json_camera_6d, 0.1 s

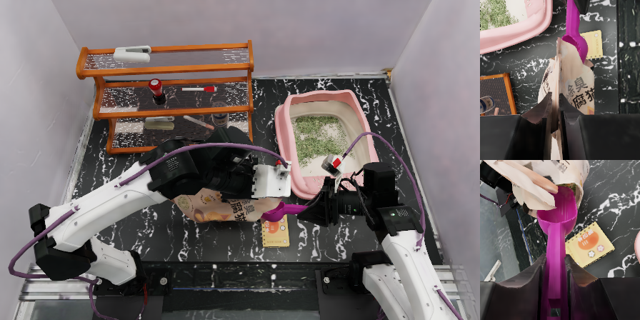R 159 128 814, -91 -3 41, 39 -42 82, 20. L 27 62 720, 66 22 72, -8 97 -22, 6. Camera 934, -1 -51 -86
{"right": {"position": [0.159, 0.128, 0.814], "rotation": [-0.150, -0.907, -0.393, 0.386, -0.420, 0.822], "gripper": 0.020}, "left": {"position": [0.027, 0.062, 0.720], "rotation": [0.745, -0.090, -0.661, -0.080, 0.972, -0.222], "gripper": 0.006}}

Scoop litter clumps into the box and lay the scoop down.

{"right": {"position": [0.158, 0.126, 0.812], "rotation": [-0.147, -0.903, -0.403, 0.381, -0.428, 0.819], "gripper": 0.000}, "left": {"position": [0.027, 0.062, 0.720], "rotation": [0.745, -0.091, -0.661, -0.079, 0.972, -0.223], "gripper": 0.000}}
